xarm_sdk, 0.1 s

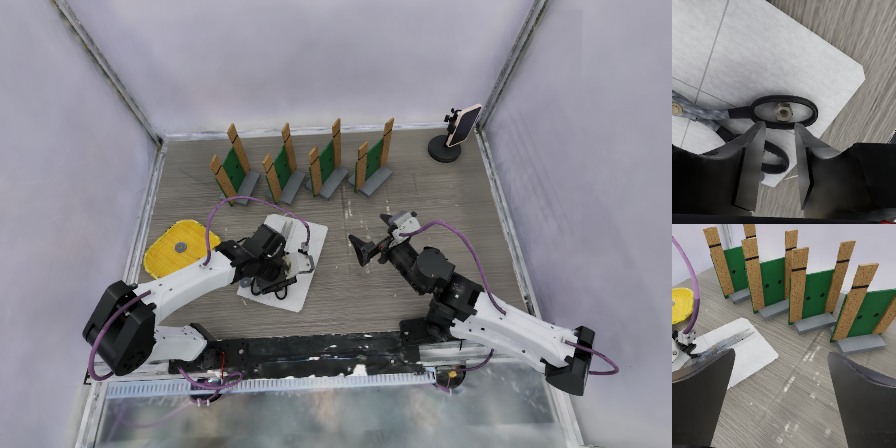R 208 -137 242, 86 50 1, 50 -86 0, 87. L 167 111 44, 5 -38 -92, -99 -12 0, 27. Camera -154 -35 977, 46 -3 -89, -11 -99 -2
right.set_servo_cartesian([208.1, -136.7, 241.6, -9.9, -89.4, -139.7])
right.set_gripper_position(850)
left.set_servo_cartesian([167.0, 111.5, 44.2, -179.8, -22.7, -83.4])
left.set_gripper_position(264)

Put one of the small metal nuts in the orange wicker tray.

right.set_servo_cartesian([208.2, -136.7, 241.8, -10.8, -89.3, -138.9])
left.set_servo_cartesian([164.8, 106.7, 40.3, -180.1, -22.9, -84.2])
left.set_gripper_position(260)
